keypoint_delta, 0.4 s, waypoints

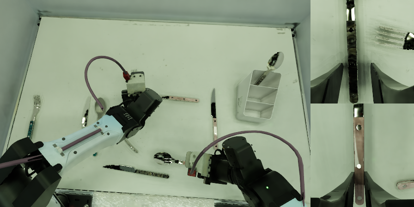R 159 683 -17, -54 83 12, 19 -2 98, 12. L -69 722 205, -5 76 65, 100 -1 9, 37. Camera 749, -1 96 28, 100 1 0

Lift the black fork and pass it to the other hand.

R500499500503501512499501488 L497512497490499502499498501
